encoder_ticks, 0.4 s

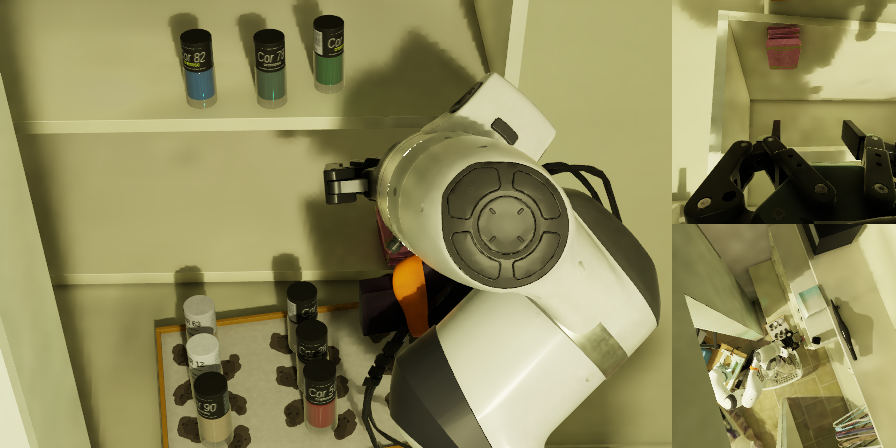R joints -3 67 107 -86 -103 121 41, 675 -464 969, 71 -48 -51, 57 82 2, 63. Camera 169 65 1504, 57 -52 -63, -68 -74 -1
2018,2809,3270,1070,877,3429,2520,63

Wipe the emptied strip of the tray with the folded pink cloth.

1992,2825,3233,1029,837,3425,2569,64
